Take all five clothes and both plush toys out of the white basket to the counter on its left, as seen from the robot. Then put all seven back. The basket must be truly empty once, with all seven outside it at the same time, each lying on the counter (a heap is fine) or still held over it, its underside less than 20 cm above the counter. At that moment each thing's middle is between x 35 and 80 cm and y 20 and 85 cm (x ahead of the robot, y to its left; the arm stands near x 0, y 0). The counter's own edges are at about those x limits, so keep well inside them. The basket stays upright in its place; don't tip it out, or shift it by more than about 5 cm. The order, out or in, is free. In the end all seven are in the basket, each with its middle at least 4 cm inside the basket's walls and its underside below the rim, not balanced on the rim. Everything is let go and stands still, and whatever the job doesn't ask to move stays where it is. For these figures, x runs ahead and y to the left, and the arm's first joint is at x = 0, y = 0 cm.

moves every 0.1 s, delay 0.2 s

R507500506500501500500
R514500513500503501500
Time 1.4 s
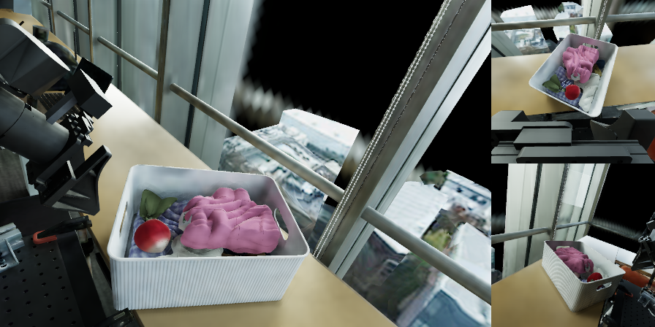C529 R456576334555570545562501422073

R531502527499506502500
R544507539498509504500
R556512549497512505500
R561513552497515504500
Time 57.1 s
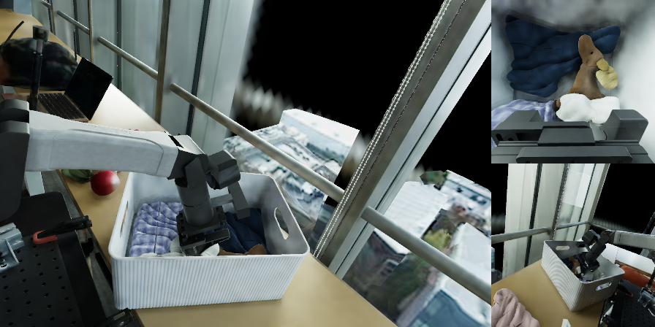C529 R498621354532594510529500404049

R499507499
R499507499
R499497499
R498487499
R497470499501499499490
R497455500502499498490
R499434504507498492490
R501416509511498486490
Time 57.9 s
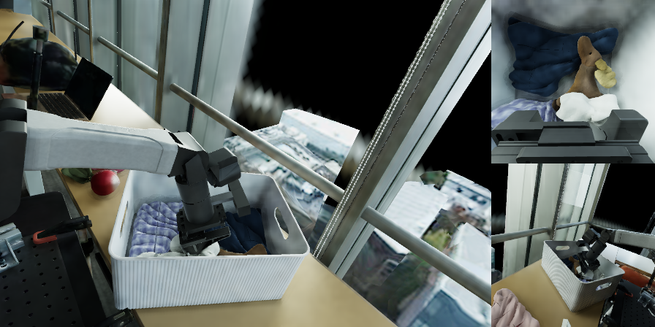C529 R498618354532594510530500404049

R501401513516496481490
R504383519521495475490
R505383522522495473490
R507390524523494473490
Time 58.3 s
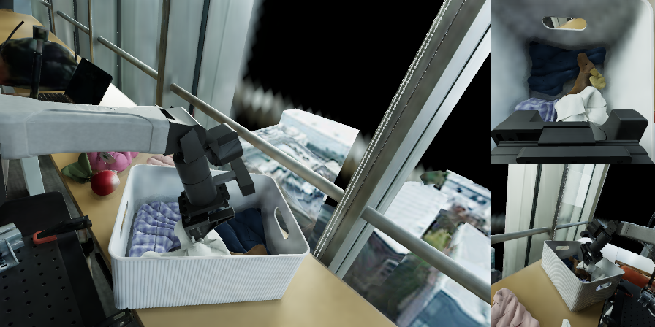C529 R500601355541589517531504405049

R507413521519495478490
R504432519515495482490
R501450515511496487490
R498458512509496490490
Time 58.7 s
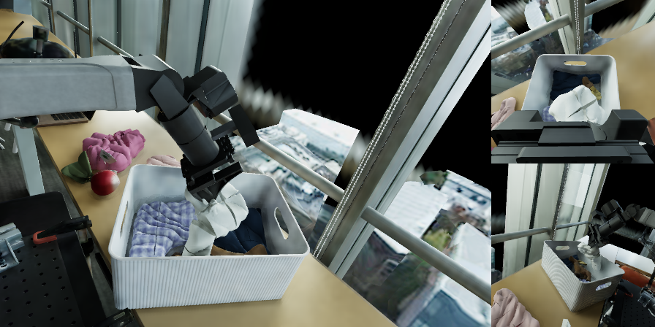C529 R503580359556577531534513407048

R495460511508496491490
R495461510508496492490
R495461509508496492490
R495461509507497492490
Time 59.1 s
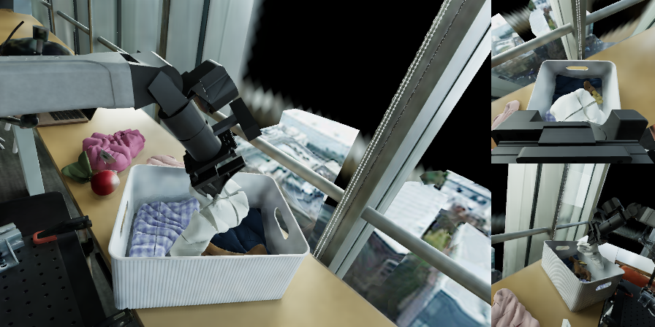C529 R504580359557575532535513407048

R495464508507497492490
R497471506505498493490
R499482504503499496490
R501497501
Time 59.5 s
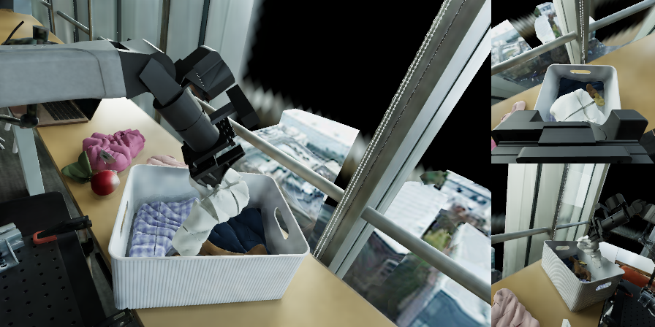C529 R502573361560571537537516409048

R502509500
R501514499498500503490
R501515499498500503490
R501514499498500503490
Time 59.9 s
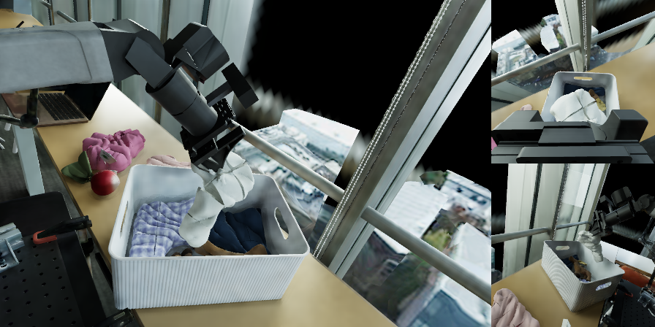C529 R502566362563566540539518410048

R501514499498501503490
R501513499498501503490
R501513499498501503490
R501512499498501503490
R501510499
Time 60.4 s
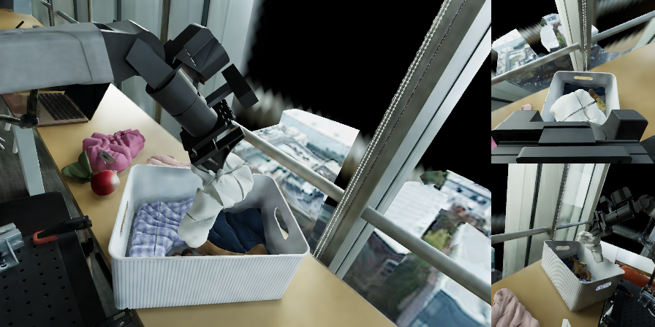C529 R502567362563567540539517410048

R500507499
R499503498
R498499498
R498499498
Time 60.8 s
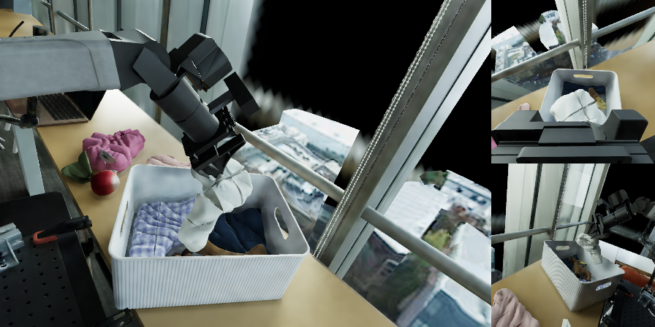C529 R503570362561569539539517409048

R498498498
R499498498
R499498498
R499497499
R500496500
